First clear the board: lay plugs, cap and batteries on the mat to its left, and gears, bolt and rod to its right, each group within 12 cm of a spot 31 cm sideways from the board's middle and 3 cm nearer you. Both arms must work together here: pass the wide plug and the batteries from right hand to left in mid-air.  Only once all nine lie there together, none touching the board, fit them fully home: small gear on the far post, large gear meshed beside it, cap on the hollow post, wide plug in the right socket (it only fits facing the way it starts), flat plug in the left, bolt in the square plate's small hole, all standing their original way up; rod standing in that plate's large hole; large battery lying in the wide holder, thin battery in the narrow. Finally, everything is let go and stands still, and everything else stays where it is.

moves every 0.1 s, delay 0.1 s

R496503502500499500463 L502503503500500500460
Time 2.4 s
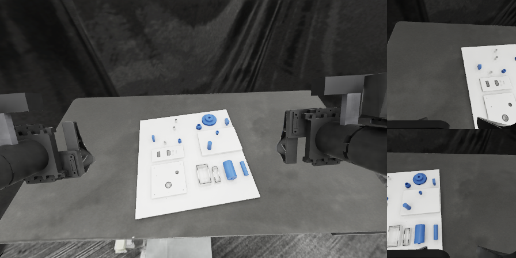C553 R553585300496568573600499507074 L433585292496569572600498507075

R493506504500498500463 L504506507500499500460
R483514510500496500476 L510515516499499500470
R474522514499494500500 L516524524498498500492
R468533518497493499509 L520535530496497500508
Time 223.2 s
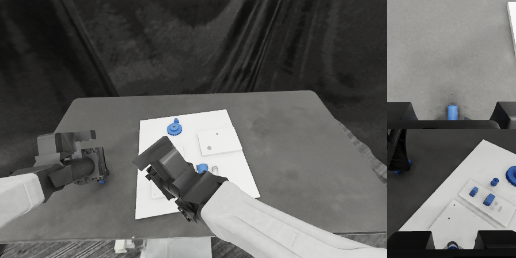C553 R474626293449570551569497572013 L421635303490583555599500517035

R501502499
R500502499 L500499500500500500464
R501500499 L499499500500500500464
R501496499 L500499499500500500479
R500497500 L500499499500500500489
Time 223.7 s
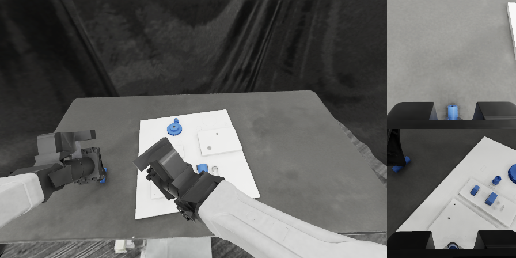C553 R474628293450571550569498572013 L421635304490583556599500517012

R500499500 L500499499500500500489
R499500500 L500499499500500500489
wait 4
R500496501501500501528 L500497499
R500492501501500501528 L500495499
R499482500501500501525 L500485499
R499472500 L501476499
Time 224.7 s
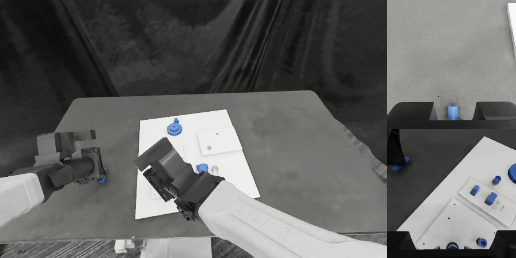C553 R474628293450571550569497572042 L421634304490583555599500517012

R502456502 L506464499
R504442504503500503500 L512455497
R515437506504500504500 L525455494498500499490
R526437505505500505500 L538460491497500499490
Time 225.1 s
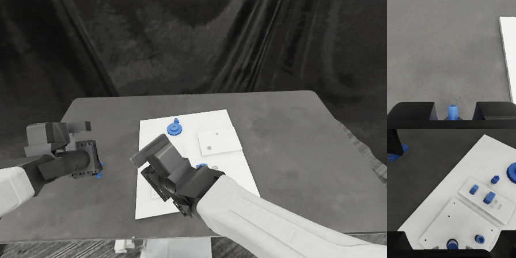C553 R475622293452574548569497572040 L422623306490581558599500516012

R537448507505500505500 L547474488494499498490
R541460507504499505500 L547485484493498498490
R541472503504497504500 L543491484493496498490
R542483498502495503500 L540492485494495499490
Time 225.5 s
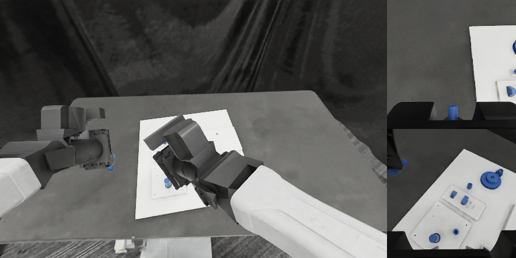C553 R489611298453570553573497568040 L440616306494583555599499512012

R542487496502495503500 L540491488495495499490
R541486498503494504500 L541491491496495499490
R527483497504494505500 L528496492496495500490
R525482498505494505500 L527500492495495500490
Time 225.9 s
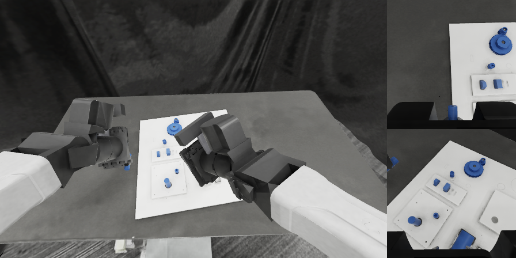C553 R502612299454571553574498567040 L453611306495583556599498512012

R527482498505494505500 L529504491494495501490
R536484499505494505500 L537505491493495501490
R528483500506495504500 L530505491494496500490
R527483499506494504500 L529505491494496500490
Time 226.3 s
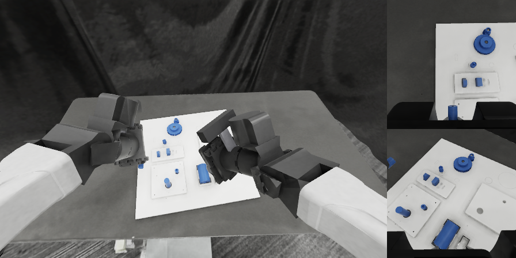C553 R514612301453570554575499566040 L465609305496584554599497512012

R527484498506493504500 L529506491494495501490
R533485497505493504500 L536505493494496501490
R527485498505495504500 L529506492494497501490
R526485497506494503500 L529508491494497501490
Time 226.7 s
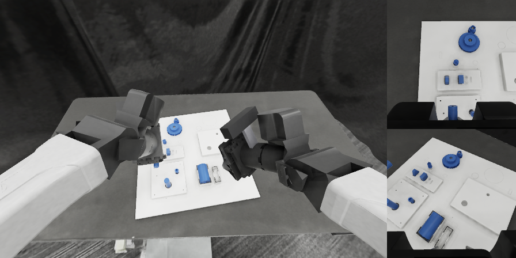C553 R524611303452569555575500566040 L476608305497585553599497512012

R526486496506493504500 L528510491494496502490
R533486496506493504500 L535510493494496502490
R526485497506495503500 L528510492495497502490
R521485496506494503500 L529511491495497501490
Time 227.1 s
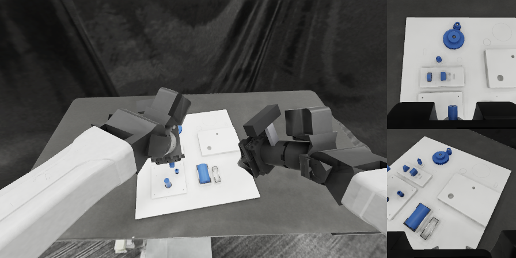C553 R536612305451568555576501565040 L488609305497586551599496512012

R519485497506493503500 L528512491494496502490
R524485498506493503500 L535513494494496502490
R520484499507495502500 L528513493495497502490
R514484501507495502500 L528515490495497502490
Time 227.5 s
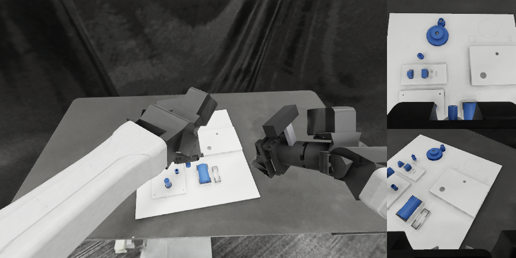C553 R544612304450567555575502566040 L498610305498586550599495513012

R510483502507494502500 L527516490494496503490
R513483504507495503500 L534516494495497502490
R511483505506496502500 L536522492495498502490
R504484505506496502500 L530526489495498503490
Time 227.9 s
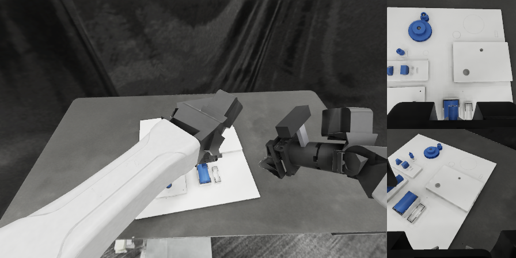C553 R548611304449566555575502566040 L510612305499587549599494513012

R497486503506495501500 L522526490495497503490
R496486503505495501500 L513526493495496503490
R497486503505496501500 L508524495496496503490
R497486503505496501500 L505523495497497503490
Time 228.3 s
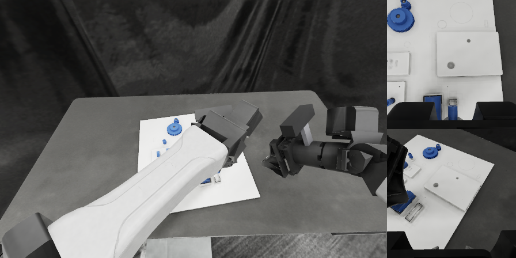C553 R548610304447565555573502568040 L516618304498589546599495514012

R498488503505497501500 L504521495497498503490
R499491502504498501500 L504517495498499503490
R500493501503499501500 L503518496498499502490
R501494501 L502519497
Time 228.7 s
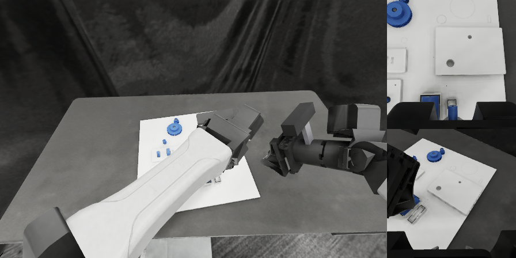C553 R547609304445563554571501570040 L517620304497589546599496514012

R502494501 L501520497
R501495501 L501523497
R501495501 L500525495498498502490
R501496501 L500522495498498503490
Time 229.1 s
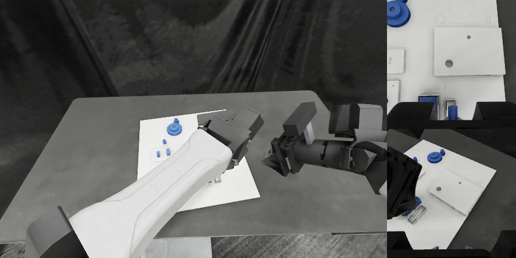C553 R547608304445563555571501570040 L517621304497589546599496514012

R501497501 L500520496498498502490
L500518496498499502490
L500517496498499502490
L500518495498499503490
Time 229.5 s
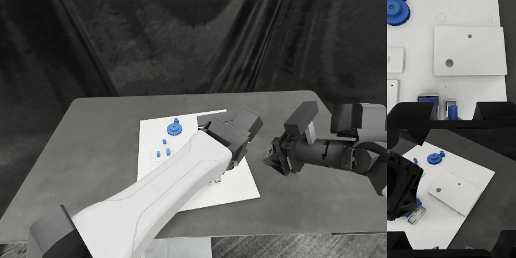C553 R547608305445562556571500570040 L517622304497589546599495515012

L500518495498499503490
L500517495498499503490
L499512496
L499504498
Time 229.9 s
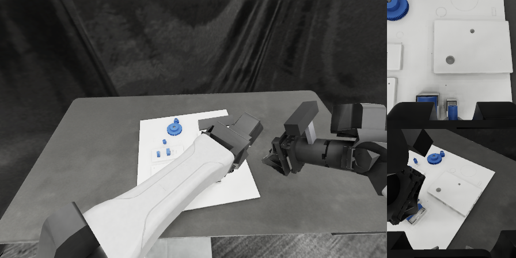C553 R547608305445562556571500570040 L517627303494590544599499516012

L500498501
L500497502
L500497501
L501497501
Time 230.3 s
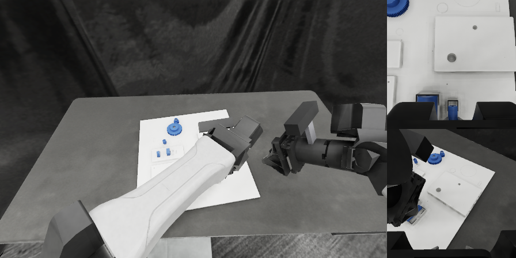C553 R547608305445562556571500570040 L517627303494589544599499516012

L500497501
L500497501
L500497500
L500497501
L500497501
L500497501
L500498500
L500499501
L501501501
L501503501500501500490
L500505501499501501490
L500508500
L500509500
L500511500498501502490
L500511500
L499511500
L500509500
L500506500
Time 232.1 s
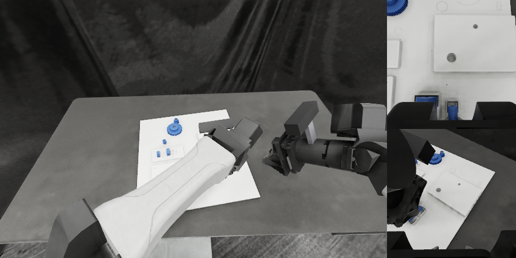C553 R547608305445562556571500570040 L517628303494590544599499516012

L500506500
L500506500
L500505500
L500503500
hold
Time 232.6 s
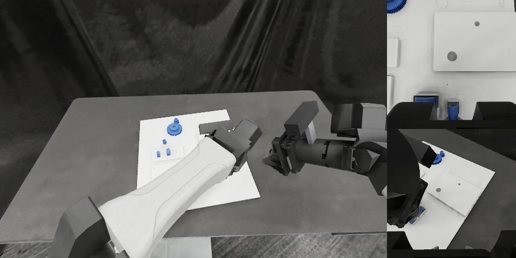C553 R547608305445562556571500570040 L517630303493590543599500516012

hold
hold
L500499501
hold
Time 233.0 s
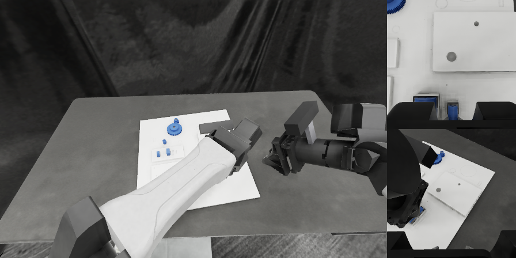C553 R547608305445562556571500570040 L517630303493590543599500516012

L500500501
L499501501
L498502502501500500490
L498503502502500500490
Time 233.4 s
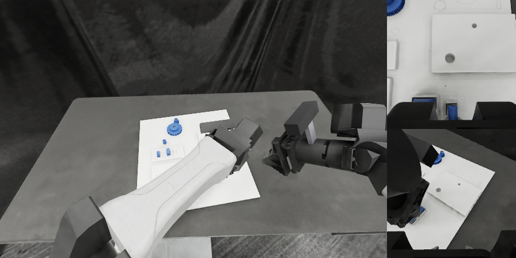C553 R547608305445562556571500570040 L518630303493590544599500515012

L498504502505500501490
L497505502507499501490
L498504501509499500490
L500500500500500500490
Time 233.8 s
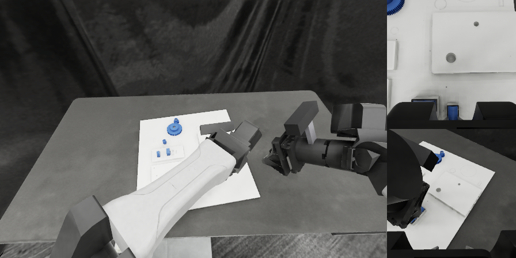C553 R547608305445562556571500570040 L517632304492589546599501515012

hold
hold
hold
hold
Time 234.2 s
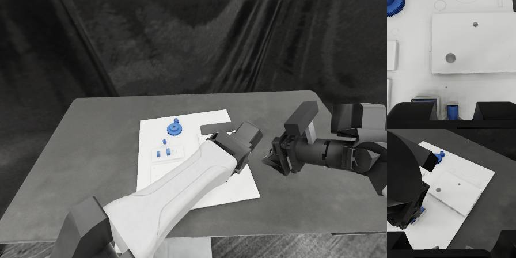C553 R547608305445562556571500570040 L517632304492589546599502515012

L500500500
L500500500500500500490
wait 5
L500496500500500500520
L500493500500500500520
L500482500500500500518
L498474498
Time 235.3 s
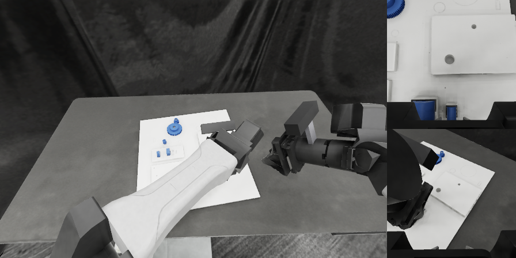C553 R547608305445562556571500570040 L518629304493588546599501514031

L490466495500502501500
L482461492500504501500
L469462487502507502500
L460456487505510499500
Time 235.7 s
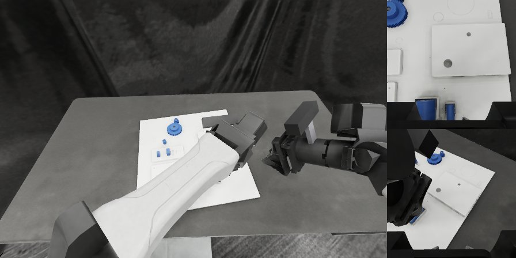C553 R547608305445562556571500570040 L514622303493588546599503510031

L463458489506509498500
L466465496509511495500
L469475498511513494500
L463483493510515496500
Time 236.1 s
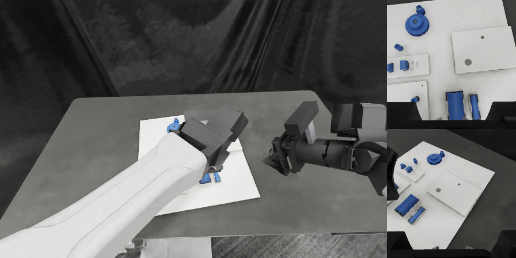C553 R547608305445562556571500570040 L502615299497587550600502503031

L475484497509512496500
L477480501511512494500
L475480500512514493500
L465483494511515494500
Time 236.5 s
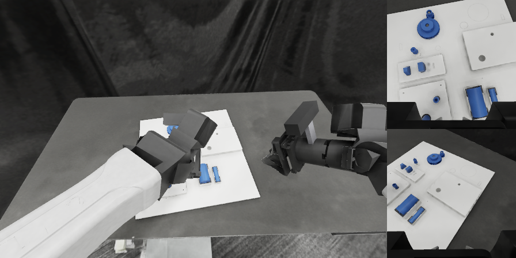C553 R547608305445562556571500570040 L489614296505584554600501491031

L473483496510512495500
L474483499511513495500
L474486497512515495500
L466489490511517496500
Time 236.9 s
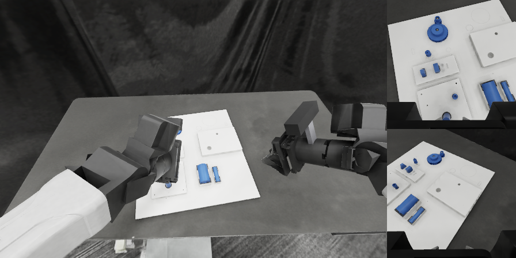C553 R547608305445562556571500570040 L478611294513580558598498480031

L473488493510513497500
L474486495511514497500
L474488494511516496500
L467492489511517496500
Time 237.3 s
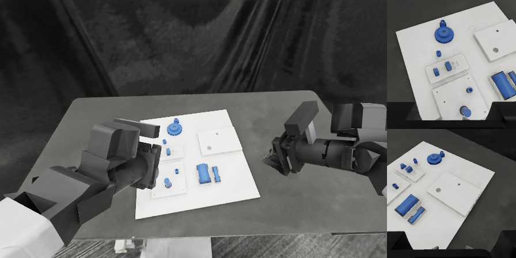C553 R547608305445562556571500570040 L467610293521576562595497470031

L473493491509514497500
L478492492510514498500
L484492492509515498500
L483494490509514498500
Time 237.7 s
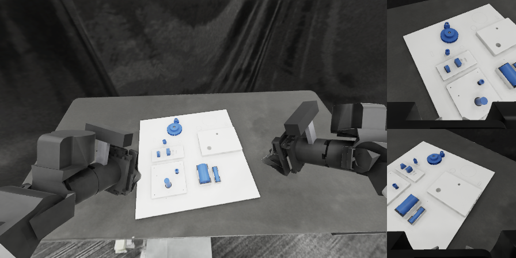C553 R547608305445562556571500570040 L457608291529571564592497461031

L482495490508512498500
L490496491507510498500
L495497492506510499500
L496497492505508499500
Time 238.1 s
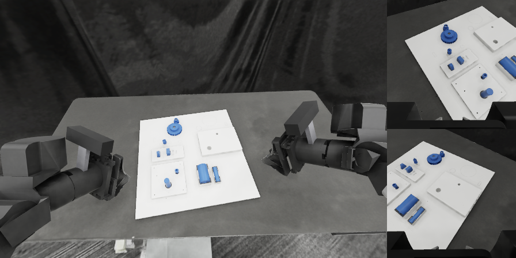C553 R547608305445562556571500570040 L452608290534569564589498455031

L495497492505507499500
L494498491505506499500
L494498490504505499500
L495499490504505499500
